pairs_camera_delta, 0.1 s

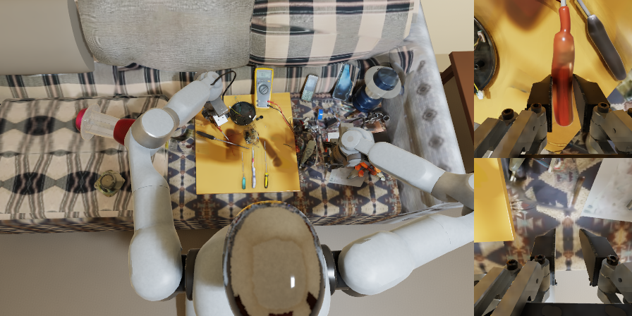R 362 39 1252, 1 29 96, 100 3 -2, 24. L -98 -160 1384, 0 31 95, -84 52 -17, 21. Camera 1333, 0 -32 -95

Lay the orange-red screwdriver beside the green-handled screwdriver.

R: position x=+0 y=+0 z=+0 rotation rx=+0.0 ry=+0.0 rz=-0.1 grip=+1 | L: position x=+1 y=+0 z=-3 rotation rx=+0.0 ry=+0.2 rz=+0.0 grip=-21
